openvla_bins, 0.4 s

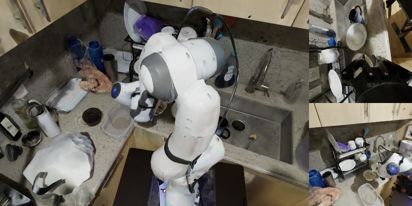R 21 39 1131, 54 27 80, -43 90 -1, 33. Camera 997, -1 -66 -75

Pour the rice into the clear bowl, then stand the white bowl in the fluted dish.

100 127 141 111 132 128 92
